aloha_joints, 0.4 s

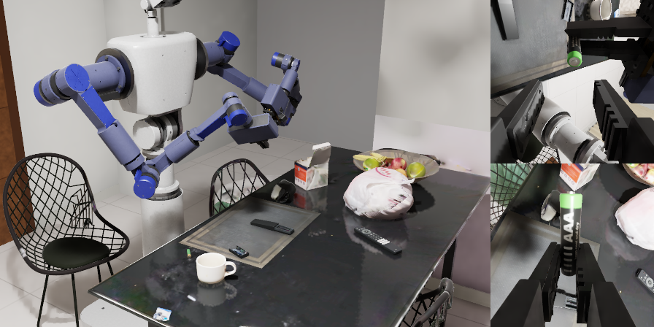R joints -67 111 62 -99 31 100 -66, 375 134 294, 0 71 -70, 92 27 27, 9. L joints 40 58 -48 -120 -85 82 -71, 348 183 330, 0 -71 -71, 1 -71 71, 30. Camera 1347 -1410 891, -53 78 -34, 83 56 0
[0.690, 1.011, -0.830, -2.096, -1.489, 1.433, -1.245, 0.37, -1.173, 1.935, 1.082, -1.720, 0.539, 1.739, -1.158, 0.11]

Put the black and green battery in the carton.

[0.690, 1.011, -0.830, -2.096, -1.489, 1.433, -1.245, 0.37, -1.166, 1.966, 1.055, -1.716, 0.515, 1.742, -1.128, 0.00]
